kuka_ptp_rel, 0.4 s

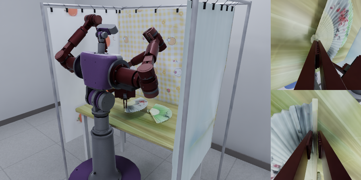R joints 27 115 -24 -88 -53 -67 54, 239 17 78, -17 -17 -97, -68 73 0, 9. L joints 132 -96 -94 -119 84 29 66, 318 126 109, 18 -49 -86, 28 -81 52, 0. Camera -810 -966 741, 72 60 -34, 64 -77 0

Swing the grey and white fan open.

R: PTP_REL {A1 -11.74, A2 -0.40, A3 2.74, A4 2.45, A5 -11.87, A6 -5.33, A7 5.84}
R: GRIP(4.2)
L: PTP_REL {A1 8.90, A2 -1.86, A3 5.91, A4 -0.01, A5 -11.57, A6 10.76, A7 13.96}
